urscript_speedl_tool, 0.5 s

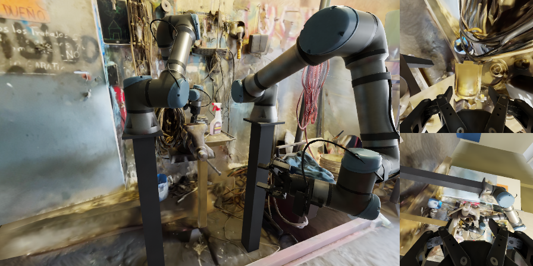R 218 335 565, -84 0 55, -11 -98 -17, 88. L -56 335 1278, -16 98 9, 16 -6 99, 87. Camera 394, 0 29 96, 100 0 0

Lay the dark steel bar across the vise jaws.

speedl(in_tool([0.000, 0.000, 0.000, 0.00, 0.00, 0.00]), a=5) # right
rq_move(0) # right
speedl(in_tool([-0.015, -0.050, -0.172, 0.00, 0.00, 0.00]), a=5) # left
rq_move(127) # left
